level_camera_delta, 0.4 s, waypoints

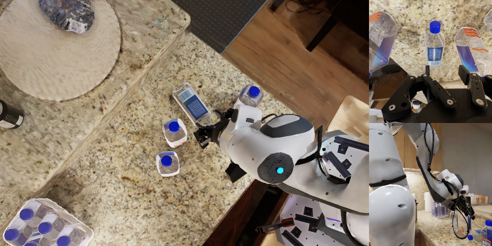R 62 993 210, -32 82 47, -83 -1 -56, 60. Camera 1150, 0 98 20, 100 0 0

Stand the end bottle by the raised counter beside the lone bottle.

R522549481515496511500
